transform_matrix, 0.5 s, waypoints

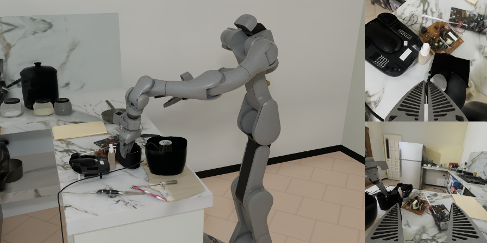R 371 -232 251, 96 6 -27, 9 -99 11, 118. L 632 48 96, 11 -36 -92, -84 -54 11, 4. Camera 960 1750 887, -32 -88 -34, -94 34 0
right matrix: 0.264 0.095 0.960 0.371 0.127 -0.990 0.063 -0.232 0.956 0.105 -0.274 0.251; gripper: 0.118
left matrix: 0.536 -0.837 0.114 0.632 -0.761 -0.537 -0.363 0.048 0.365 0.108 -0.925 0.096; gripper: 0.004

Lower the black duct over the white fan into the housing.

right matrix: -0.205 0.294 0.934 0.419 0.404 -0.844 0.354 -0.159 0.892 0.450 0.055 0.265
left matrix: 0.552 -0.827 0.107 0.632 -0.746 -0.547 -0.380 0.036 0.373 0.130 -0.919 0.204; gripper: 0.000
